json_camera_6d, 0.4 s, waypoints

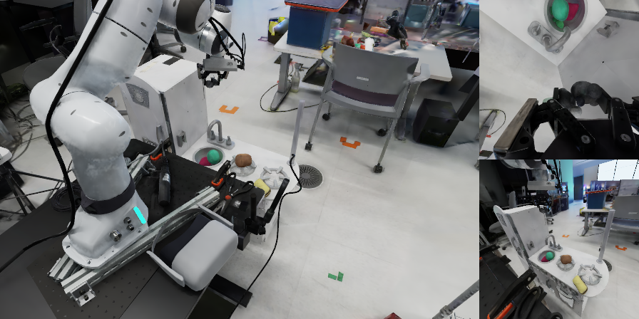R -126 -343 1296, -18 56 81, -96 6 -26, 58. Camera 984, 0 -74 -67
{"arm": {"position": [-0.126, -0.343, 1.296], "rotation": [0.198, 0.828, -0.525, -0.963, 0.064, -0.262], "gripper": 0.058}}

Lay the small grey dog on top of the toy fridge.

{"arm": {"position": [-0.254, -0.448, 1.252], "rotation": [0.398, 0.759, -0.516, -0.897, 0.202, -0.394], "gripper": 0.018}}
